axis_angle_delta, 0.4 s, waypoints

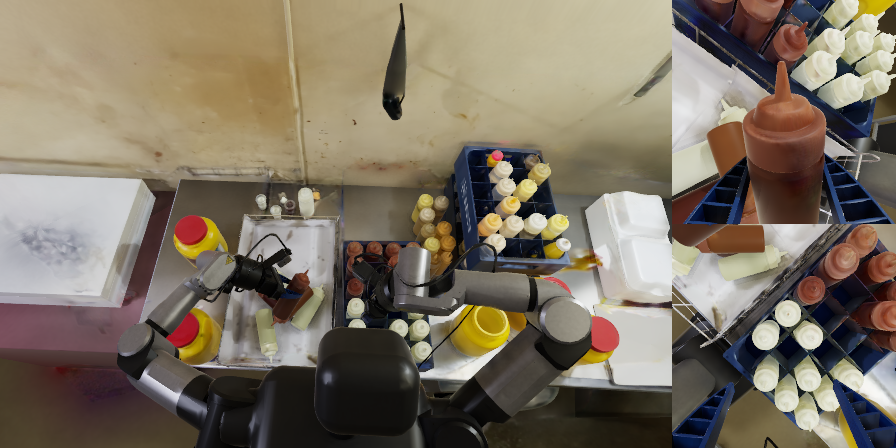R 285 -90 379, 14 16 -98, 76 -65 0, 84. L 359 149 227, -2 -72 -69, -76 -44 47, 53. Camera 4 28 1359, 47 0 -88, 4 -100 2

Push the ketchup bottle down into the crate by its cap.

right position: 0.0 0.0 0.0; gripper: 8.4
left position: -1.4 -10.1 5.1; rotation: -0.73 -0.62 -0.28 37.6; gripper: 1.2
